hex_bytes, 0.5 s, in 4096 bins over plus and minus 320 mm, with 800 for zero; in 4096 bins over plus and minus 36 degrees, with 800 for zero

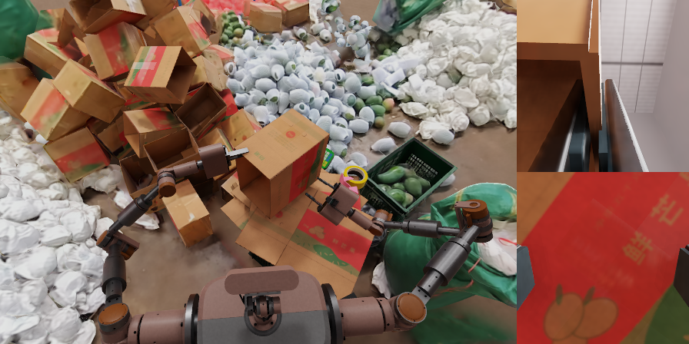R 211 1004 614, -81 -28 51, 56 -61 56, 70. L -55 853 673, 94 -2 34, -3 -100 2, 3. Camera 1940, -1 83 57, 100 1 0

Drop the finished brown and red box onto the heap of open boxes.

8008008008008008001AA9F081B533618A9F6A8FFF
